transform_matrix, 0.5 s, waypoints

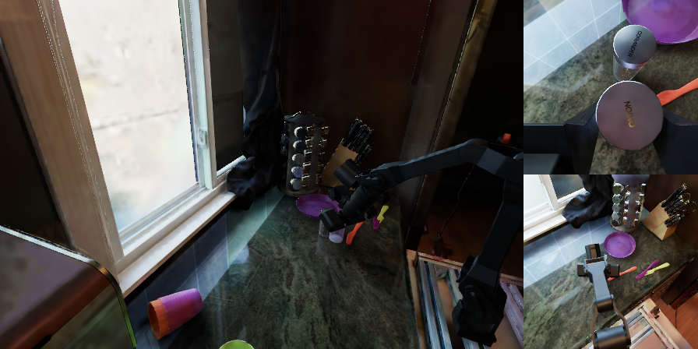R 333 -155 77, 39 -27 -88, -59 -81 -2, 38. Camera 271 555 546, 39 -83 -40, -90 -43 1
matrix: 0.706 -0.591 0.389 0.333 -0.529 -0.806 -0.266 -0.155 0.471 -0.018 -0.882 0.077; gripper: 0.038

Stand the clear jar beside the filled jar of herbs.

matrix: 0.731 -0.563 0.386 0.347 -0.495 -0.827 -0.269 -0.154 0.470 0.005 -0.882 0.055; gripper: 0.058
